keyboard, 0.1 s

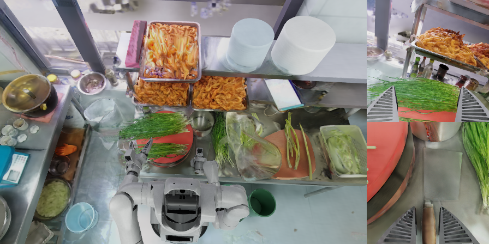R 133 1539 490, 2 93 37, 100 0 -6, 45. L -227 1231 509, 6 38 92, 95 -30 6, 119. Camera 1602, 2 89 46, 100 -2 0

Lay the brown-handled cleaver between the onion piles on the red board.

R> f8 w3
